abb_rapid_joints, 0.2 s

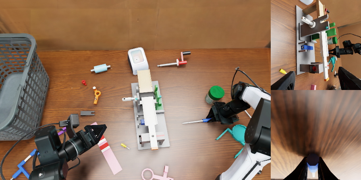R joints -22 120 75 -59 -23 58, 318 -310 16, -5 42 -90, -99 -10 0, 14. L joints 16 38 30 -37 51 -31, 219 170 203, 62 -64 -45, 4 -54 84, 60. Camera 20 36 866, 48 0 -88, -2 -100 -1
T_ROB_R: MoveAbsJ [-22.1,119.5,74.9,-59.5,-22.7,58.4], vmax, fine, tool0;
T_ROB_R: g_MoveTo 14.4;
T_ROB_L: MoveAbsJ [15.5,38.3,29.7,-37.3,51.4,-31.4], vmax, fine, tool0;
T_ROB_L: g_MoveTo 59.6;

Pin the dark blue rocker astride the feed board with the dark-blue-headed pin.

T_ROB_R: MoveAbsJ [-22.0,119.1,75.2,-60.0,-22.6,58.4], vmax, fine, tool0;
T_ROB_R: g_MoveTo 9.0;
T_ROB_L: g_MoveTo 59.3;
